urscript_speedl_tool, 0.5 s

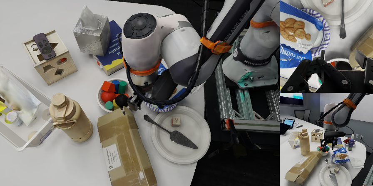R 17 650 309, 5 100 -2, -54 1 -84, 68. Camera 776, 0 89 46, 100 -1 0

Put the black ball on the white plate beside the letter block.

speedl(in_tool([-0.097, 0.038, -0.013, -0.03, -0.08, 0.34]), a=5)
rq_move(60)
